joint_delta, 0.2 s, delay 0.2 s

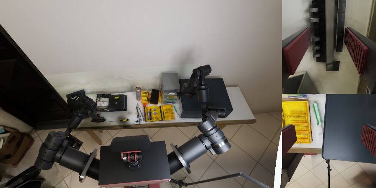R joints -69 60 126 -112 44 141 16, 457 -432 211, 5 0 -100, 0 -100 0, 86. L joints 57 89 -80 -92 -23 113 49, 418 342 24, 0 0 -100, -100 4 0, 49. Camera -190 -44 1353, 54 -2 -84, -8 -100 -3

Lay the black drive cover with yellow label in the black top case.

L484497494486492531493509
